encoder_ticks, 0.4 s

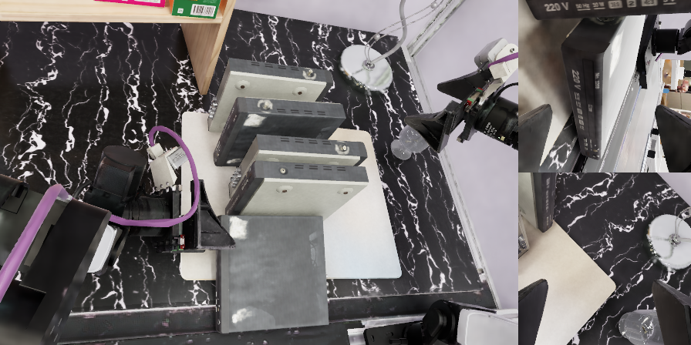R joints -14 69 56 -20 -40 -40, 359 -293 249, 78 48 -40, 60 -74 29, 87. L joints -23 98 24 35 58 -41, 195 55 62, 5 -94 -34, -23 -34 91, 86. Camera 5 202 697, 42 -33 -85, -14 -94 29
1892,2828,2689,1822,1591,1593,87,1786,3167,2321,2444,2709,1579,86

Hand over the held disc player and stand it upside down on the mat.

1892,2828,2689,1822,1591,1593,87,1738,3215,2330,2568,2662,1502,87
